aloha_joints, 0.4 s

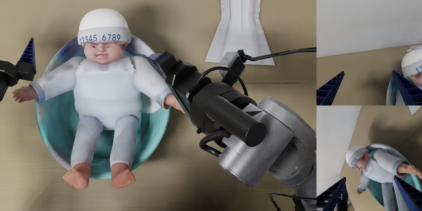R joints -36 -21 25 -131 -24 92 17, 417 -2 269, 63 37 -68, -54 -43 -73, 103. L joints -7 32 13 -102 60 36 116, 537 324 239, 92 -26 -28, -26 -96 2, 103. Camera 181 30 1032, 23 -2 -97, -7 -100 0
[-0.129, 0.564, 0.224, -1.773, 1.043, 0.632, 2.031, 1.00, -0.623, -0.360, 0.442, -2.286, -0.413, 1.607, 0.298, 1.00]

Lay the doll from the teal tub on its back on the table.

[-0.129, 0.564, 0.224, -1.773, 1.043, 0.632, 2.031, 1.00, -0.718, -0.407, 0.560, -2.252, -0.445, 1.635, 0.698, 1.00]
